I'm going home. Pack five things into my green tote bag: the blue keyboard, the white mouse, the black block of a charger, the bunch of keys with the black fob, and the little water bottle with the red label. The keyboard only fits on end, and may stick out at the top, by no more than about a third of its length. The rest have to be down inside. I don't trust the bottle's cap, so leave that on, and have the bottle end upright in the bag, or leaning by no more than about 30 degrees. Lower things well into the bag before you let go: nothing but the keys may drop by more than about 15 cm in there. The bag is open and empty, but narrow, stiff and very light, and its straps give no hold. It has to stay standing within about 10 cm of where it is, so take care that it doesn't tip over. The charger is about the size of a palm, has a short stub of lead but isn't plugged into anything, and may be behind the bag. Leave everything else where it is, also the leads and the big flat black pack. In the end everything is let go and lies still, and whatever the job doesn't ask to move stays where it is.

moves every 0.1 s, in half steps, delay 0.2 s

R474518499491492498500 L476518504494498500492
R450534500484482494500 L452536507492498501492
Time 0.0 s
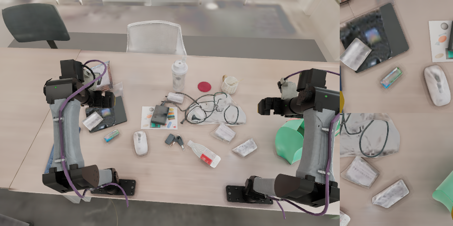C558 R605658351501589545600502494093 L428657362503587549600500494093

R440542500480480493500 L443546509489498501500
R440548497476480491491 L442552514487502500492
R441552492475482489491 L445550516491508498492
R447550489475484489500 L450544516494508498500
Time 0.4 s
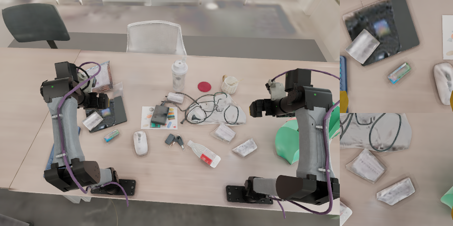C558 R595663352498592539600499507089 L419663361499591542600501500082

R446552486473486488495 L447546513494508498492
R445552485473486488495 L449546514494510498492
R447552482473486488500 L450544513495508496500
R446554481472484487495 L447548513494508498492
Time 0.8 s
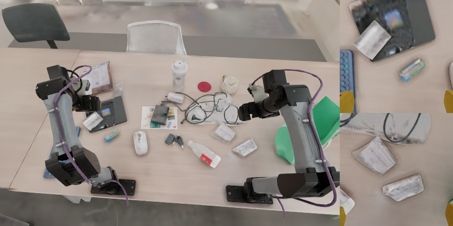C558 R584670352498596529598496521081 L409671362499593536600500502071

R446554481472484484495 L447548513494508498492
R444552479473484485500 L447548513494508498500
R446554478473484485495 L446550512495508496492
R447554476472484484495 L445552509494508495492
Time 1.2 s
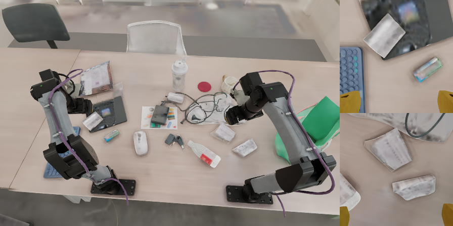C558 R571679352500599517593494536075 L398680363499595530600500503062

R448552478473484483500 L447550508494508495500
R447554476473482483495 L447552508493508496492
R445552475473482483495 L447552508494506498492
R447548473474482484500 L445548506494506498500
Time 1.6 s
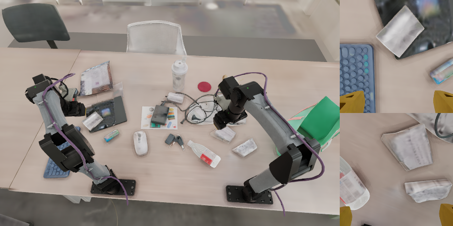C558 R562687350504600507588494547069 L389687363500597525600499504053

R444548477476482482495 L441548505494504498493
R443542481477482484495 L438548505493504499493
R442538482479480485500 L437544507494504500500
R444538479477480486500 L433538509496504505500
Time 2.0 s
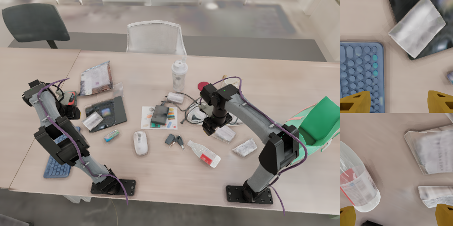C558 R549698348511599495580494560063 L380698363503598519600496505042

R445540475476480485500 L428536508496504505500
R447538473476480485500 L432534506496504505500
R465524473479484488500 L448522506497504503500
R476518469479486488500 L459518502497506503500
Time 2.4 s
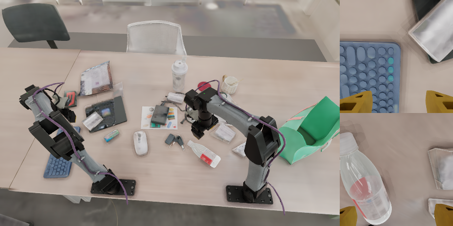C558 R538707348517598490573495569063 L370706363502599516600497506042

R483512470479488488500 L463514503497506503500
R480512471479486488500 L465516502
R483514467478486489500 L466518500496504502500
R490510465478488489500 L472514500
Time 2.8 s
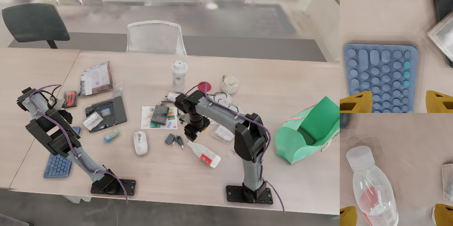C558 R534710347520597488569495572063 L366709364501599514600498505042

R496504468481490489500 L476508501
R497502469482492490500 L479506500
R497502469481492489500 L479506500497502500500
R497502469481492489500 L479508500
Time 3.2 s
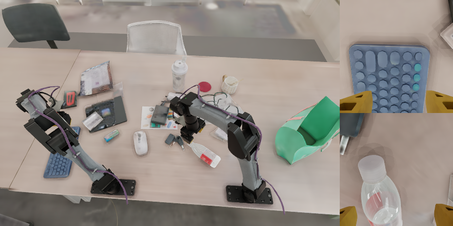C558 R530713346522597486566496575063 L363711363501599513600498505042

R499502470481492489500 L479508500
R504500470482494490500 L484506497
R509496471482494490500 L487502497
R510492472484496492500 L490500499
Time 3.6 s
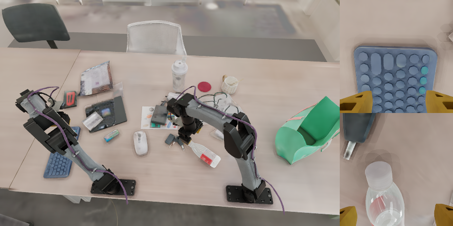C558 R529714346523596485564497576063 L362713364500599512600499505042

R510492472484496492500 L492498501
R510492472484496492500 L493498499
R510492472484496492500 L493498499
R512492473486496491500 L494500498
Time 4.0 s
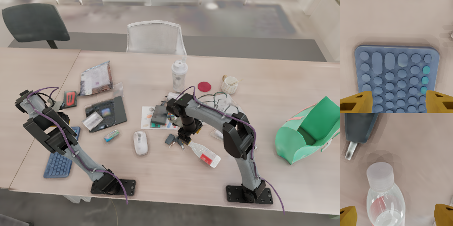C558 R528714345523596484564498577063 L361713364500599513600499505042

R512494476488498493500
R511494483492500494500 L503502497
R508496491495500496500 L504500498
R504498498 L504500498
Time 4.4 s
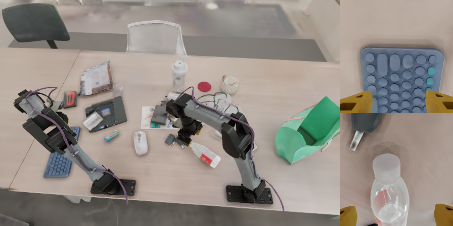C558 R529714343526594479563500578063 L360713364500599513600500504042

L505500497
L507502495
L505502497
L504500498
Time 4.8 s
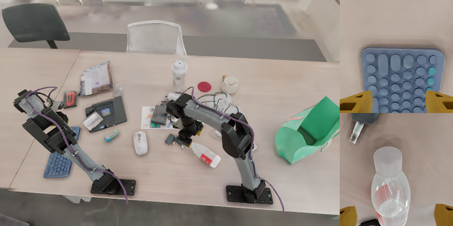C558 R530713342527594478563500578063 L360713364500599513600500504042

hold
hold
hold
hold
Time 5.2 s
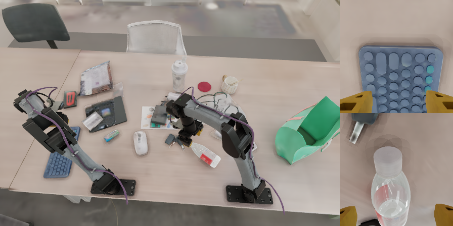C558 R530713342527594478563500578063 L360713364501599512600499504042

R493508499
R488514495
R485528496
R483538496
R486556498
R490570499
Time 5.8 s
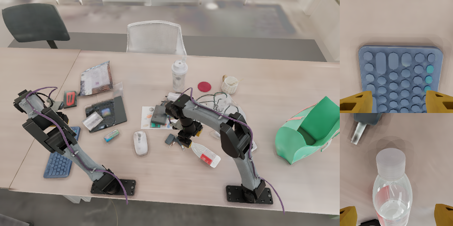C558 R529715341528593478562500579063 L360713364501599512600499504042

R493572499
R490564502505504504500
R489550504505504504500
R489538504506504505500
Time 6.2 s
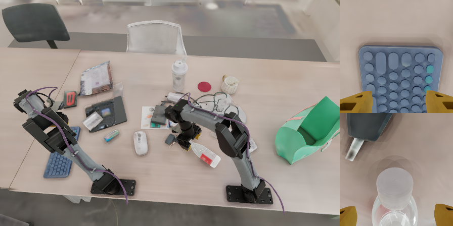C558 R529724341529593477561501579063 L360713364501599512600499504042

R490528502505504504467
R493520499503504503467
R493516499503504503462
R494514498502504501477
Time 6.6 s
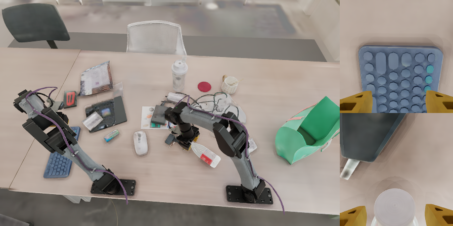C558 R528727341528593478561500579031 L360713364501599512600499504042

R494514498502504501481
R494514498503504503481
R496506499503504503481
R496498499
